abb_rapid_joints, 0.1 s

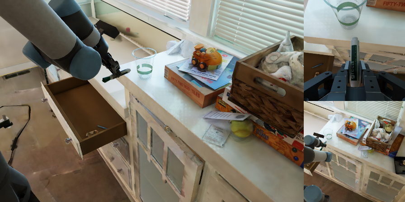R joints -178 -80 138 -178 -94 7, 483 132 481, 49 -6 -87, -11 -99 0, 16. Camera 23 -450 908, 59 53 -61, 66 -75 0
MoveAbsJ [-178.2,-79.9,138.3,-177.7,-94.1,7.0], vmax, fine, tool0;
g_MoveTo 16.2;

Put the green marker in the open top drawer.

MoveAbsJ [-167.7,-72.7,131.7,-177.4,-98.1,14.5], vmax, fine, tool0;
g_MoveTo 0.0;
